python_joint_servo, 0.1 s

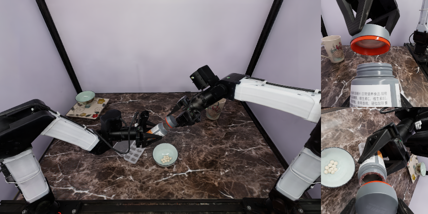R joints 44 95 84 -44 -37 -100, 248 -51 227, -6 76 -65, 48 59 65, 50. L joints -46 101 39 55 37 4, 237 12 166, 11 -99 -10, -99 -11 1, 52. Camera -176 -1 655, 76 0 -65, 0 -100 -1
right.servo_j([0.775, 1.659, 1.466, -0.764, -0.652, -1.740])
right.gripper.move(0.050)
left.servo_j([-0.798, 1.771, 0.678, 0.964, 0.654, 0.078])
left.gripper.move(0.052)

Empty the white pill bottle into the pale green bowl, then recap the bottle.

right.servo_j([0.776, 1.655, 1.462, -0.760, -0.652, -1.738])
right.gripper.move(0.039)
left.gripper.move(0.040)
